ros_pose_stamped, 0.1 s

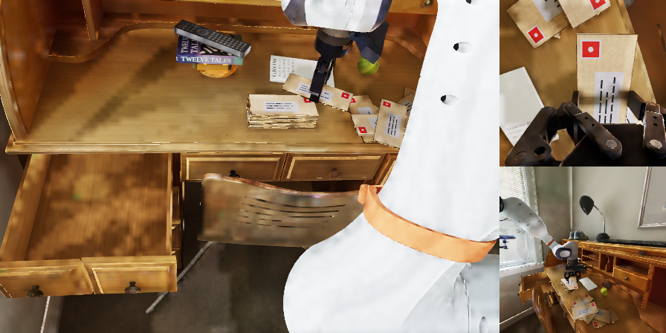R 593 -237 85, -1 0 -100, -77 64 0, 69. Camera -70 233 713, 58 -29 -76, -32 -94 11
pose: {position: {x: 0.5935, y: -0.2370, z: 0.0853}, orientation: {x: 0.423, y: -0.906, z: 0.000, w: 0.004}}
gripper: {position: 0.0689}

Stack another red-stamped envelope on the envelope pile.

pose: {position: {x: 0.5967, y: -0.2129, z: 0.0835}, orientation: {x: 0.496, y: -0.868, z: 0.000, w: 0.004}}
gripper: {position: 0.0400}
